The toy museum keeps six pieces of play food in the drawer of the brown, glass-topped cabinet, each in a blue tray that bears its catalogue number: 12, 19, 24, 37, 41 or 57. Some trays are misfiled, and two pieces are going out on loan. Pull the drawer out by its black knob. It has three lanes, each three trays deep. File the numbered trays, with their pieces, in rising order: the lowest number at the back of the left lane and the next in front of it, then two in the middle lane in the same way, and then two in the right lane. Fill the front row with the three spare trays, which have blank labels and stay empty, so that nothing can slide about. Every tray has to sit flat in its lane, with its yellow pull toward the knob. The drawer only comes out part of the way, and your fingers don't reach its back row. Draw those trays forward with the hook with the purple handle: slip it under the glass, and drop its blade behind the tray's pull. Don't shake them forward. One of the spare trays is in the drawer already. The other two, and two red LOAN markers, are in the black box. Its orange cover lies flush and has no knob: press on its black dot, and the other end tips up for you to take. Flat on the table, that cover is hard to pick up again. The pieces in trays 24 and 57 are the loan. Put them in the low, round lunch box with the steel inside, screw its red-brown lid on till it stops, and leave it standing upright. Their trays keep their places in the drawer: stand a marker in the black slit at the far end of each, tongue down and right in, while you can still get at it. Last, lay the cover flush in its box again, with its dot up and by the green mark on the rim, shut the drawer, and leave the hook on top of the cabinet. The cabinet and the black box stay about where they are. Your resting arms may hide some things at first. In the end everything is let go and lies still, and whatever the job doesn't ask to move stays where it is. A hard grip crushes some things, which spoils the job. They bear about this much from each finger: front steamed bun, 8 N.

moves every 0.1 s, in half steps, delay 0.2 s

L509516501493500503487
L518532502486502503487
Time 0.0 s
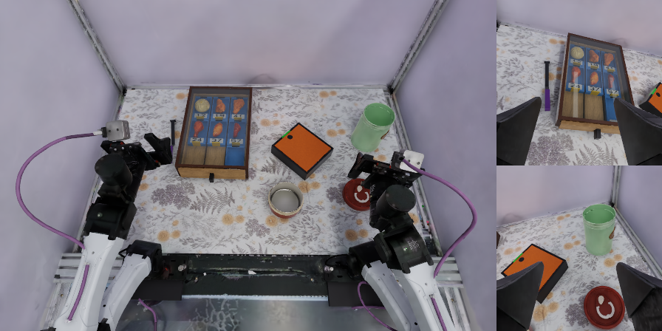C560 R583668356522503597597510477088 L434665368504512599597475499087

L532558501474504507473
L538576503466502509481
L525562502473500509487
L523562501473496509486
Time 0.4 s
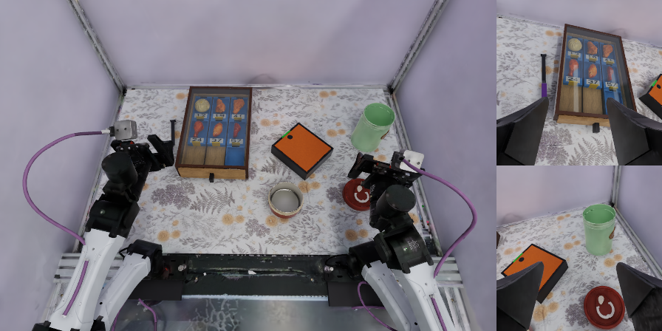C560 R583668356522503597597510477088 L438670369507520598597477497064

L522560499473496509487
L524556499473496509491
L531566500468498510495
L529564502468496510495
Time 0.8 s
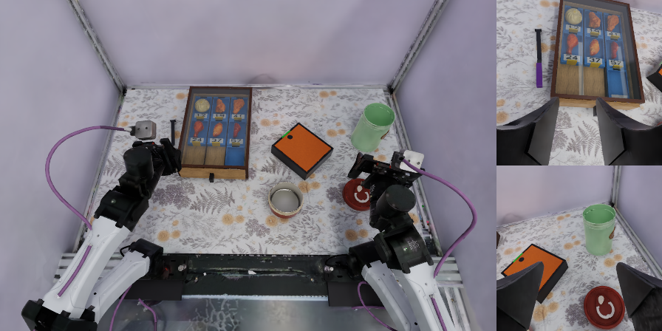C560 R583668356522503597597510477088 L444681369509535593598482498045

L527546503476496508500
L533540504477498507500
L535540505477498507500
L533526507481498504500
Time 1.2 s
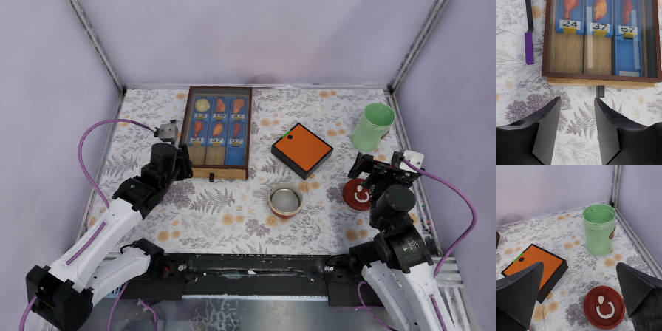C560 R583668356522503597597510477088 L449696368507555583599489499040

L537536509478498505500
L540542508475498506500
L537534509478498505500
L536534506480500506500
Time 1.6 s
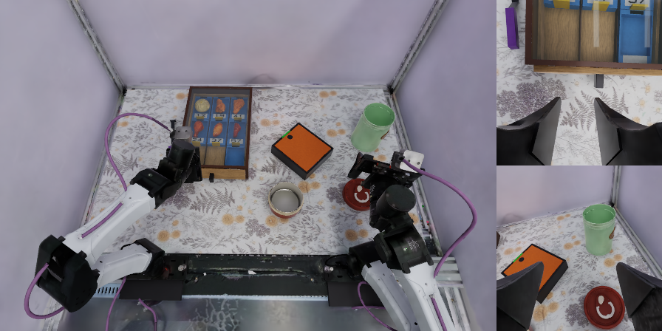C560 R583668356522503597597510477088 L455706368505568573600494499040

L532524506483500504500
L533520507485500502500
L531516508487500501500
L527510505488500500500
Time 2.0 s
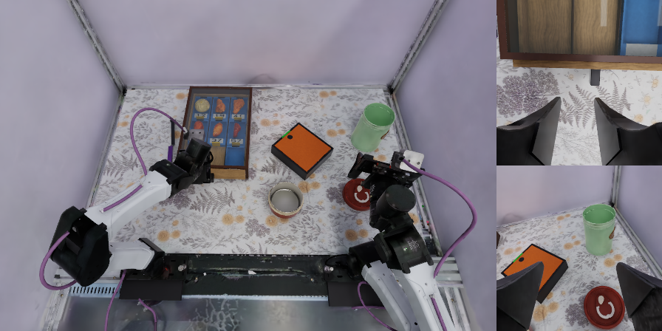C560 R583668356522503597597510477088 L459715368501577564600499499040

L526504504491502499500
L524500503494502498500
L524498503494502498500
L522498502494502498500
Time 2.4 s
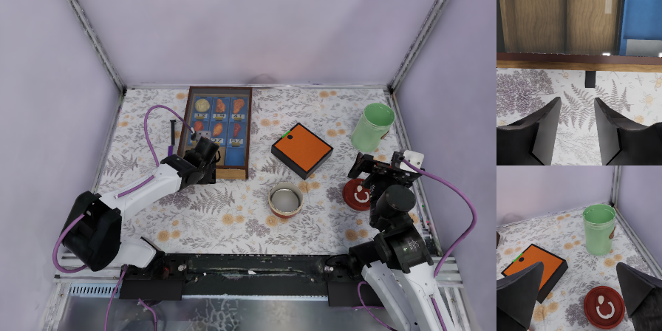C560 R583668356522503597597510477088 L462719369499582558600502499040

L521498504494502498500
L520498506495502497500
L517494503
L517488503
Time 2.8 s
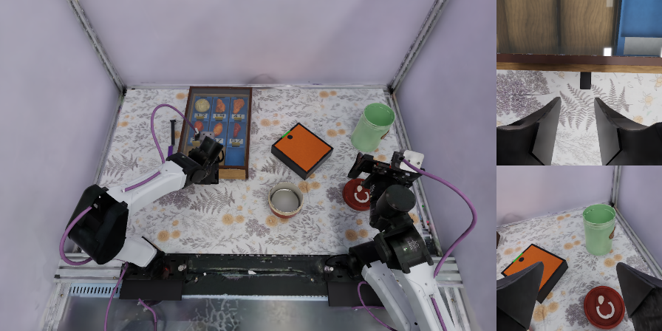C560 R583668356522503597597510477088 L463722369499584555600503498040

L514484504
L513482506
L513482506
L513482506
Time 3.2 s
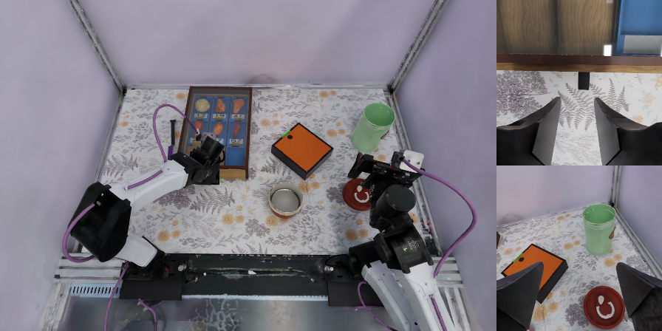C560 R583668356522503597597510477088 L464723368499585553600503497040

L511486505
L506494502
hold
hold
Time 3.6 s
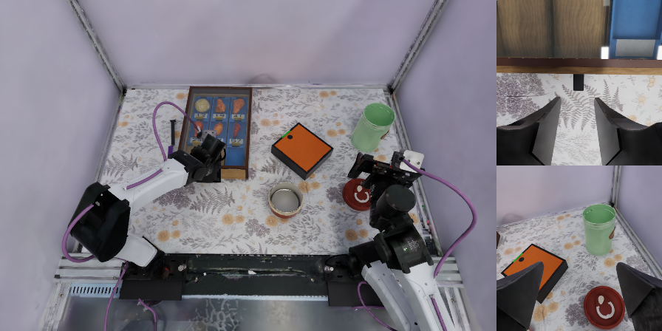C560 R583668356522503597597510477088 L465721369501584554600501497040

hold
hold
hold
L501510506
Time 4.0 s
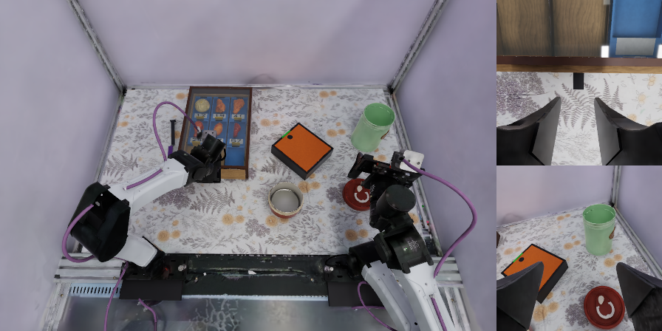C560 R583668356522503597597510477088 L465721369501584554600501497040

L501520510
L502530515
L503530518
L501530517
L499528513
L495524508
